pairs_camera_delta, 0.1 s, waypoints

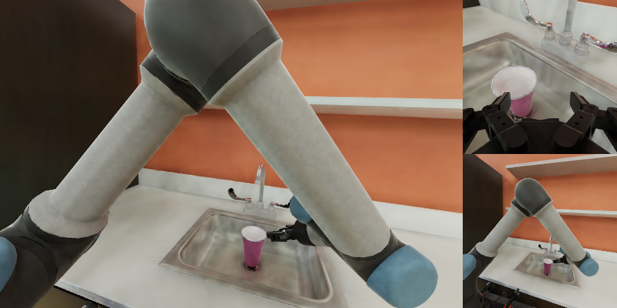R 165 271 604, -44 37 82, 87 -3 49, 85. Camera 508, 6 -98 -16

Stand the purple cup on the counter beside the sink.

position x=-50 y=+10 z=-22 rotation rx=+2.9 ry=+4.1 rz=+2.3 grip=+1
